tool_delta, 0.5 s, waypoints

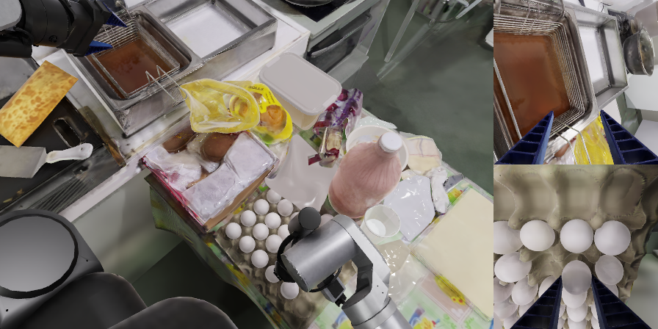R 104 759 156, -1 99 11, -74 7 -67, 39. L -308 483 612, 34 66 67, 70 -65 29, 64. Camera 821, 0 88 48, 100 0 0

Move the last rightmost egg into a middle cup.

R500501518500500500491 L500500500500500500501
